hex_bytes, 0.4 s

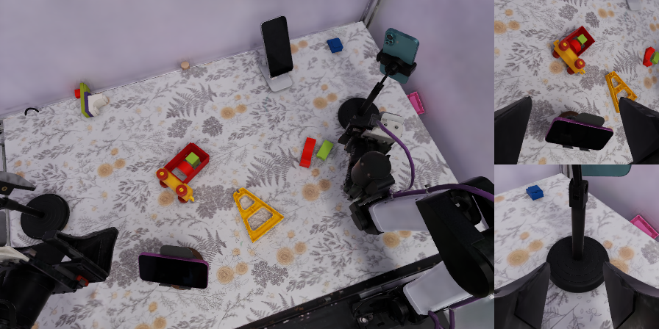R 281 671 355, 29 3 96, 96 0 -29, 56. L -256 505 66, 12 43 89, 91 -40 8, 88. Camera 782, 0 94 35, 100 0 0

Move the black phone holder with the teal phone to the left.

74680D86E8077767875E8800800800800800800022
